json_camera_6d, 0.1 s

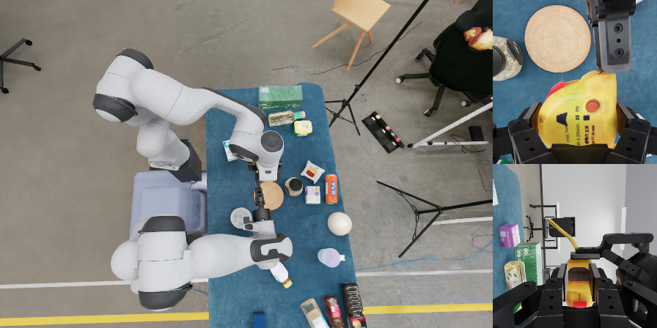R 48 88 1031, -12 -96 25, 0 -26 -97, 21. L 75 26 1045, -1 29 96, -100 1 -1, 67. Camera 1258, 0 -29 -96
{"right": {"position": [0.048, 0.088, 1.031], "rotation": [-0.993, 0.114, -0.033, 0.003, -0.256, -0.967], "gripper": 0.021}, "left": {"position": [0.075, 0.026, 1.045], "rotation": [0.016, 0.958, -0.288, -1.000, 0.013, -0.013], "gripper": 0.067}}

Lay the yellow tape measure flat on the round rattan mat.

{"right": {"position": [0.056, 0.087, 1.028], "rotation": [-0.999, 0.039, -0.031, 0.019, -0.281, -0.960], "gripper": 0.000}, "left": {"position": [0.074, 0.029, 1.043], "rotation": [0.064, 0.956, -0.286, -0.998, 0.059, -0.027], "gripper": 0.027}}
